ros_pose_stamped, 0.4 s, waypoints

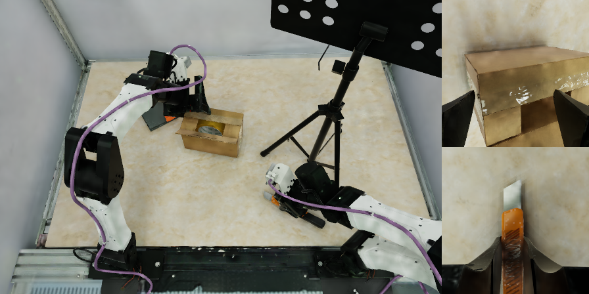R 167 -135 20, 33 56 -76, 86 -50 1, 23. L 422 123 132, 40 -49 -77, -21 -87 44, 87. Camera -158 16 950, 48 3 -87, 0 -100 -3
right_pose: {position: {x: 0.1668, y: -0.1348, z: 0.0202}, orientation: {x: -0.813, y: -0.468, z: -0.303, w: 0.169}}
right_gripper: {position: 0.0231}
left_pose: {position: {x: 0.4216, y: 0.1226, z: 0.1325}, orientation: {x: 0.940, y: -0.052, z: 0.229, w: 0.249}}
left_gripper: {position: 0.0870}

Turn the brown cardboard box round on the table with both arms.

right_pose: {position: {x: 0.1752, y: -0.1264, z: 0.0293}, orientation: {x: -0.807, y: -0.461, z: -0.321, w: 0.181}}
right_gripper: {position: 0.0555}
left_pose: {position: {x: 0.4178, y: 0.1076, z: 0.1635}, orientation: {x: 0.934, y: 0.112, z: 0.221, w: 0.259}}
left_gripper: {position: 0.0881}
